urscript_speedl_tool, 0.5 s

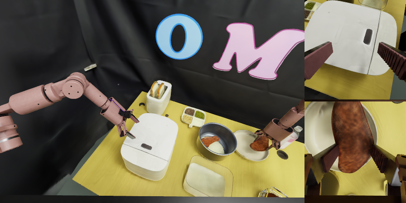R 621 756 404, 0 100 0, 56 0 -83, 59. L -74 578 383, 57 82 -8, -13 -1 -99, 81. Base. Camera 841, 0 71 70, 100 0 0

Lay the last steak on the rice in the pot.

speedl(in_tool([-0.001, 0.000, -0.055, 0.00, 0.00, 0.00]), a=5) # right
rq_move(198) # right
speedl(in_tool([0.000, 0.000, 0.000, 0.00, 0.00, 0.00]), a=5) # left
rq_move(0) # left
set_base([0.000, 0.000, 0.000])
